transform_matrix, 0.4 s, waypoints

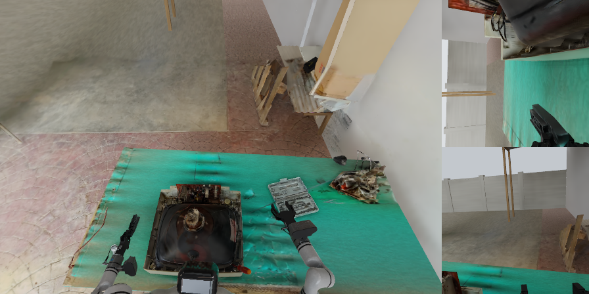R 423 -321 361, 92 27 -28, 27 -96 -3, 62. L 339 429 108, 93 4 -36, -35 -3 -93, 22. Camera -59 -62 1310, 65 3 -76, 6 -100 2
right matrix: 0.275 0.270 0.923 0.423 0.044 -0.962 0.269 -0.321 0.960 -0.033 -0.276 0.361; gripper: 0.062
left matrix: 0.043 -0.355 0.934 0.339 -0.999 -0.029 0.035 0.429 0.014 -0.934 -0.356 0.108; gripper: 0.022

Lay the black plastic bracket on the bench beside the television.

left matrix: 0.029 -0.329 0.944 0.346 -1.000 -0.014 0.026 0.443 0.005 -0.944 -0.330 0.078; gripper: 0.000
